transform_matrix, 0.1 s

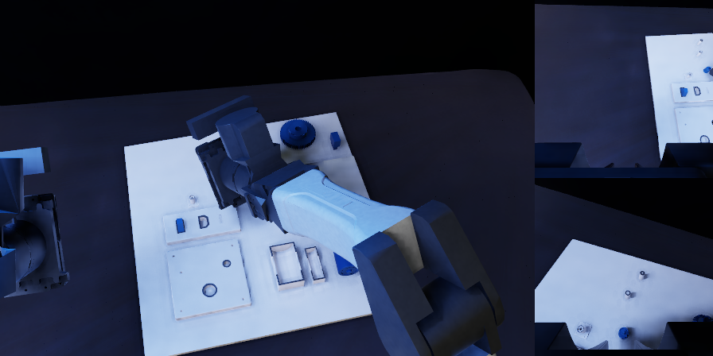R 530 -14 47, 71 31 -63, 40 -92 0, 28. L 343 212 186, 62 2 -79, 2 -100 -1, 23. Camera -3 3 823, 57 -9 -82, -15 -99 0
right matrix: 0.575 0.401 0.713 0.530 0.252 -0.916 0.311 -0.014 0.778 0.001 -0.628 0.047; gripper: 0.028
left matrix: 0.788 0.020 0.615 0.343 0.011 -1.000 0.018 0.212 0.615 -0.007 -0.788 0.186; gripper: 0.023

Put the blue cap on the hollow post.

right matrix: 0.565 0.409 0.716 0.531 0.252 -0.912 0.322 -0.014 0.785 -0.001 -0.619 0.050
left matrix: 0.777 0.019 0.629 0.346 0.015 -1.000 0.012 0.211 0.629 0.000 -0.777 0.190
